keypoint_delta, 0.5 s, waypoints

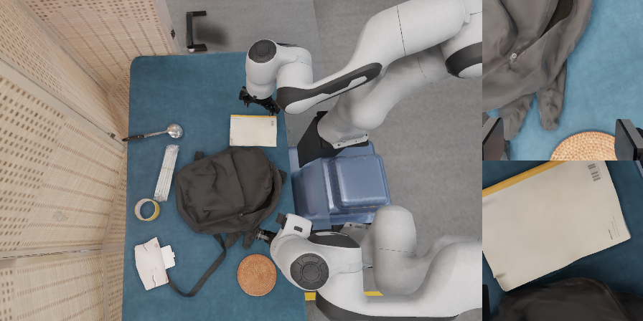R 64 942 441, 4 100 -1, 92 -4 -40, 85. L 98 894 -4, -9 98 19, 94 15 -32, 62. Camera 1195, 0 97 25, 100 0 0

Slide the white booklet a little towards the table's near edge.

R477560505534497548456501456 L493626585485502522510471571
